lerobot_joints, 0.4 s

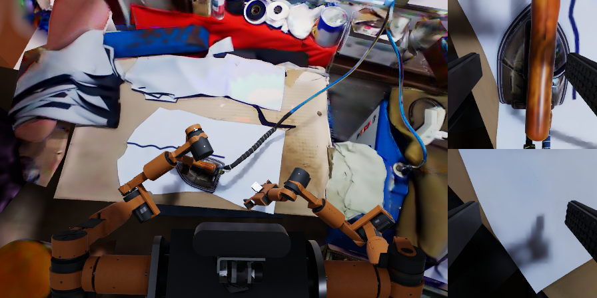R joints 129 -76 -139 -106 38 96 14, 333 -81 61, 25 28 -93, 71 -70 -2, 73. L joints -119 -98 146 -100 -16 126 -136, 431 171 145, 4 13 -99, 96 -28 0, 72. Camera -29 24 1380, 39 1 -92, 2 -100 0
{"right_j1.pos": 129.2, "right_j2.pos": -75.7, "right_j3.pos": -139.2, "right_j4.pos": -105.6, "right_j5.pos": 38.2, "right_j6.pos": 96.0, "right_j7.pos": 13.8, "right_grip.pos": 100, "left_j1.pos": -118.6, "left_j2.pos": -97.6, "left_j3.pos": 145.7, "left_j4.pos": -99.6, "left_j5.pos": -15.9, "left_j6.pos": 126.1, "left_j7.pos": -135.7, "left_grip.pos": 99}

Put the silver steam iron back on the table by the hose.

{"right_j1.pos": 130.3, "right_j2.pos": -73.7, "right_j3.pos": -137.2, "right_j4.pos": -109.3, "right_j5.pos": 42.2, "right_j6.pos": 96.4, "right_j7.pos": 11.3, "right_grip.pos": 100, "left_j1.pos": -119.7, "left_j2.pos": -96.2, "left_j3.pos": 144.9, "left_j4.pos": -103.1, "left_j5.pos": -17.9, "left_j6.pos": 128.6, "left_j7.pos": -133.4, "left_grip.pos": 100}
